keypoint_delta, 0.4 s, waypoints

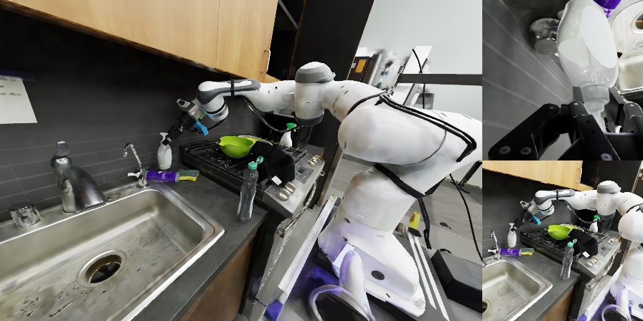R -323 228 672, -56 70 -44, 53 -10 -84, 31. Camera 382, 5 38 92, 99 -13 0

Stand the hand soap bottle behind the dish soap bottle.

R546494492568448378549450445
